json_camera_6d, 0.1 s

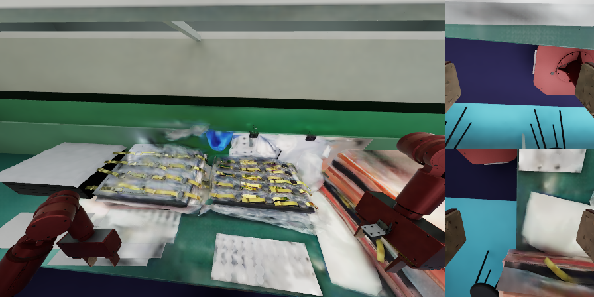R 417 277 342, -4 92 39, 6 -39 92, 74. L -422 400 444, 1 92 40, 100 -1 0, 74. Base. Head 0 36. Camera 699, 1 -82 -57
{"right": {"position": [0.417, 0.277, 0.342], "rotation": [-0.997, -0.060, 0.042, 0.062, -0.391, 0.918], "gripper": 0.074}, "left": {"position": [-0.422, 0.400, 0.444], "rotation": [-0.008, -0.400, 0.916, 1.000, -0.012, 0.003], "gripper": 0.074}, "base": [0.000, 0.000, 0.000], "head": [0.000, 0.630]}

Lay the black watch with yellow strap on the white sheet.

{"right": {"position": [0.416, 0.277, 0.342], "rotation": [-0.997, -0.059, 0.043, 0.062, -0.390, 0.919], "gripper": 0.074}, "left": {"position": [-0.422, 0.400, 0.444], "rotation": [-0.007, -0.400, 0.917, 1.000, -0.012, 0.003], "gripper": 0.074}, "base": [0.009, 0.005, 0.013], "head": [0.000, 0.631]}
